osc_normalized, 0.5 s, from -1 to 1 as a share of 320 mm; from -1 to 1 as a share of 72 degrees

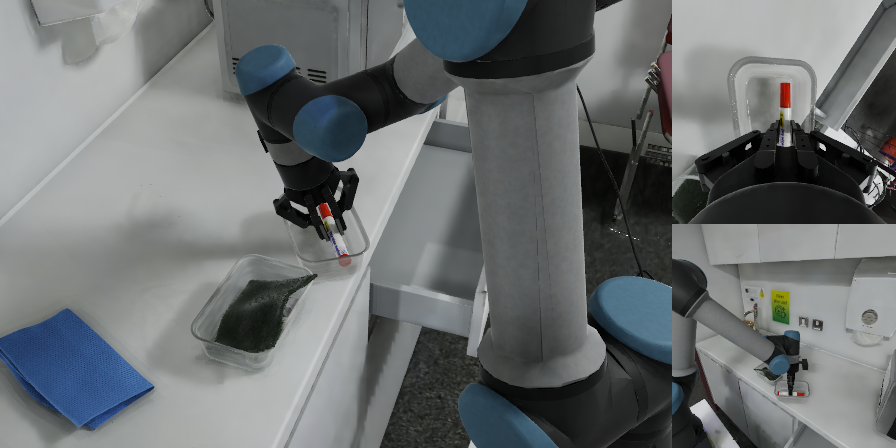R 437 -197 47, -24 -18 -95, -75 -59 30, 16. Camera 79 621 786, 30 -71 -64, -92 -39 0

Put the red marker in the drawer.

[-0.125, -0.210, 0.195, 0.027, -0.080, -0.161, 1.00]
